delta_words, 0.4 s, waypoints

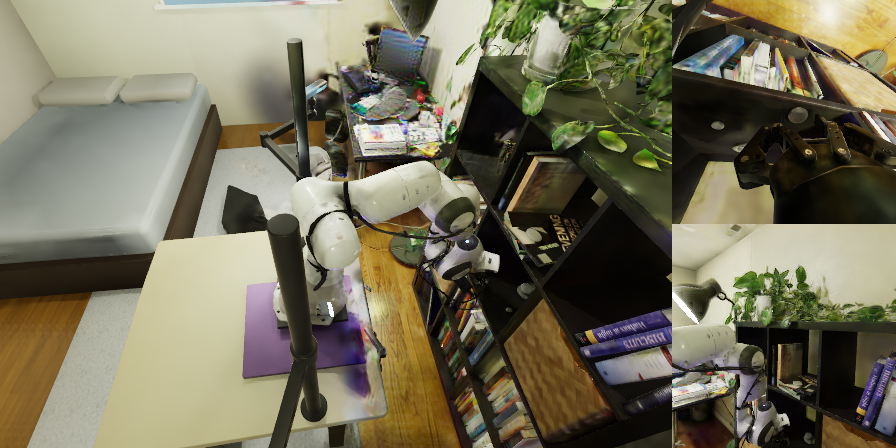R 592 1135 778, 44 88 17, -37 0 93, 54. Camera 1156, 0 72 69, 100 0 0

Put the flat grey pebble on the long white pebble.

R right 3 down 5 tipaway 0 close 1
